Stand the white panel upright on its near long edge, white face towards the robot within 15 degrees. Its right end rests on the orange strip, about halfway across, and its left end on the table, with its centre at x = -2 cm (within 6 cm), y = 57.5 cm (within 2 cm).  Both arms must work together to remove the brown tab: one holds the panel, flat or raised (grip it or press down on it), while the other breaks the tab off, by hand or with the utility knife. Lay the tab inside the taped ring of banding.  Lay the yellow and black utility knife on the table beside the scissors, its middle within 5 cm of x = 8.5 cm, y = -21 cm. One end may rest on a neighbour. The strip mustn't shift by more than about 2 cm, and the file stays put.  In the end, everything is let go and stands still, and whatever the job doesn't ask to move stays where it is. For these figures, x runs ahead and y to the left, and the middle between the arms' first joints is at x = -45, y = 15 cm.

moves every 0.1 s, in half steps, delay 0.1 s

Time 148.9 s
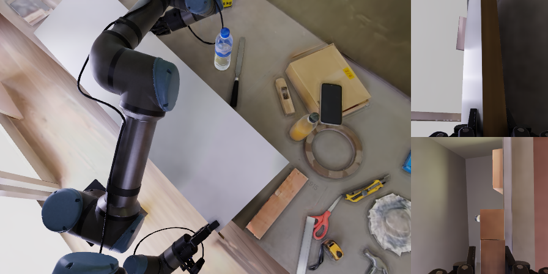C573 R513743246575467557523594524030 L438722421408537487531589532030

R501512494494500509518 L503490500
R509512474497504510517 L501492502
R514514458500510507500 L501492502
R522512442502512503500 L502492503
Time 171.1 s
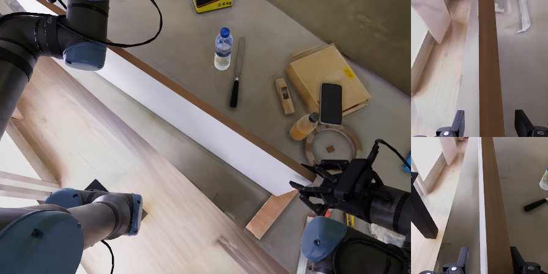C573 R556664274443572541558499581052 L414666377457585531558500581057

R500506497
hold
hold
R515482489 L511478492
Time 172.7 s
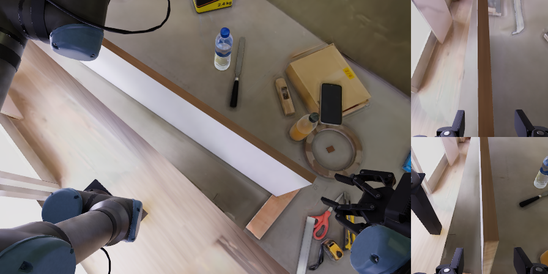C573 R568650265443572540558500581057 L423648370457585531558500581057

hold
hold
hold
hold
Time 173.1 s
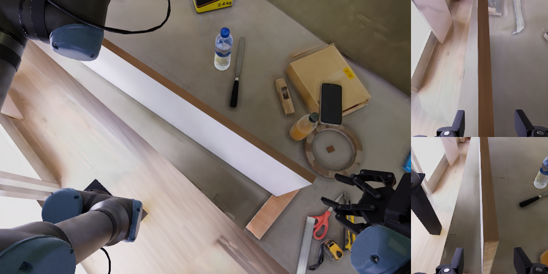C573 R568650265443571541558500581057 L423648370457585531558500581057

hold
hold
hold
hold
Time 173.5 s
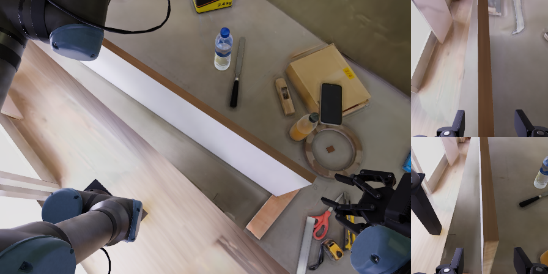C573 R568650265443571541558500581057 L423648370457585531558500581057

done
